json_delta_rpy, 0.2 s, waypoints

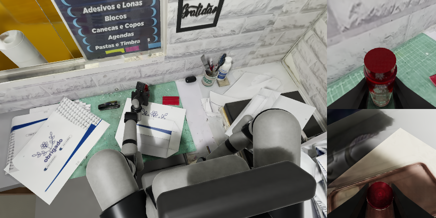R -107 -201 30, -60 -60 -53, -70 72 -1, 29. L 578 50 62, 74 -53 -42, -59 -81 0, 29. Camera 23 81 953, 42 -10 -90, -24 -97 0

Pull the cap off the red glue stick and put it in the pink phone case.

{"right": {"position": {"x": 0.6, "y": 2.9, "z": -0.9}, "rotation": {"roll": 0.6, "pitch": 0.2, "yaw": -0.6}, "grip": 0.16}, "left": {"position": {"x": -0.2, "y": -2.4, "z": -2.4}, "rotation": {"roll": -0.2, "pitch": 0.2, "yaw": -0.5}, "grip": 0.17}}
